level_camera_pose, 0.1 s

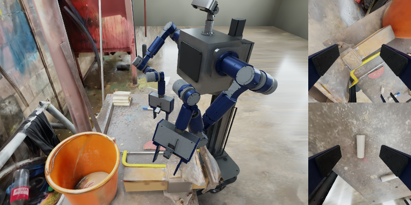R 43 756 919, 0 100 -1, -85 1 53, 79. L 44 609 456, -25 96 -10, -84 -16 51, 86. Camera 820, 0 56 83, 100 0 0
R511689480500600499415501553079 L511652364475596490416484551086

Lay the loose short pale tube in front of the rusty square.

R511690480500600499415501553080
